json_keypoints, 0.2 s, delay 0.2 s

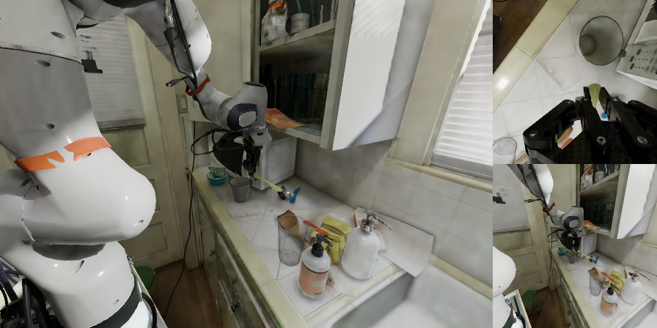R 553 141 185, 17 19 -97, 91 34 23, 21. Camera 16 -365 511, 66 66 -37, 71 -71 0
{"arm": {"points": [532.7, 118.5, 301.4, 534.5, 134.1, 180.7, 571.8, 147.9, 190.0]}}

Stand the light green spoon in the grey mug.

{"arm": {"points": [548.1, 205.0, 342.7, 565.4, 266.8, 240.9, 584.9, 263.2, 243.9]}}
